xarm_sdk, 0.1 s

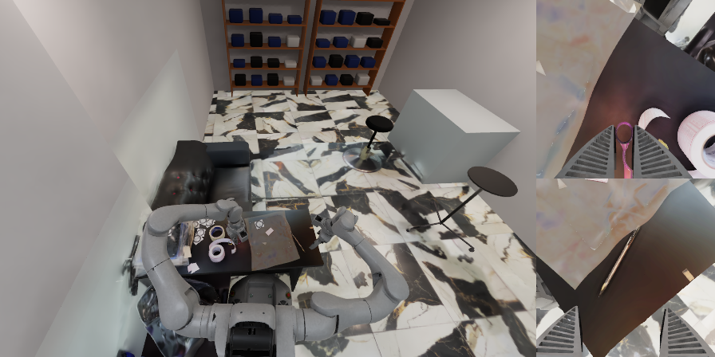R 455 -318 118, 13 21 -97, 85 -53 0, 97. L 460 131 73, 1 0 -100, -62 78 -1, 21. Camera -118 -26 1244, 68 -1 -73, 2 -100 3
right.set_servo_cartesian([455.4, -318.3, 118.2, 179.9, -14.4, 58.1])
right.set_gripper_position(690)
left.set_servo_cartesian([460.1, 130.6, 72.7, -179.7, 0.2, -141.7])
left.set_gripper_position(150)

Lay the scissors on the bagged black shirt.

right.set_servo_cartesian([455.4, -318.1, 118.4, 179.9, -14.4, 58.1])
right.set_gripper_position(687)
left.set_servo_cartesian([458.7, 128.5, 75.4, -179.5, -0.2, -142.1])
left.set_gripper_position(0)
